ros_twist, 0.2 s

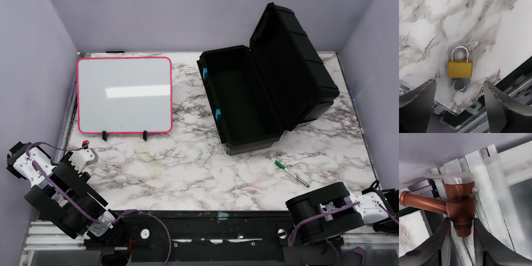R 20 -545 34, -18 -68 -71, -94 33 -7, 26. L 148 448 60, 24 -28 -93, -75 -67 1, 59. Camera -157 43 956, 48 0 -88, 0 -100 0

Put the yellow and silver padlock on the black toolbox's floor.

right_twist: {linear: {x: 0.002, y: 0.000, z: 0.000}, angular: {x: 0.01, y: 0.02, z: 0.00}}
right_gripper: {position: 0.000}
left_twist: {linear: {x: 0.000, y: 0.000, z: 0.000}, angular: {x: 0.00, y: 0.00, z: 0.00}}
left_gripper: {position: 0.059}
